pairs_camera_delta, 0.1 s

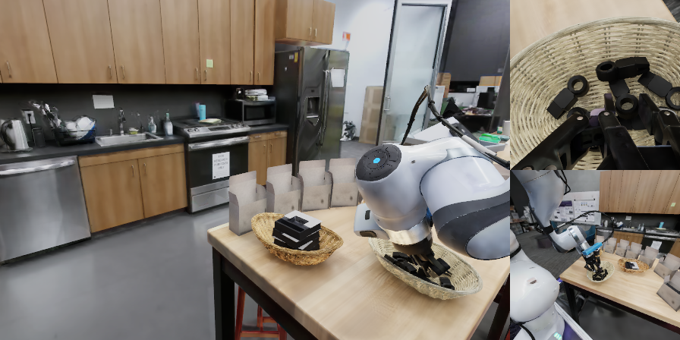R 365 205 606, 54 64 55, 31 45 -84, 30. Camera 423, 1 -95 -31

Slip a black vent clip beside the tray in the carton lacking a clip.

position x=+6 y=+8 z=+5 rotation rx=-0.2 ry=+0.0 rz=+0.2 grip=+1
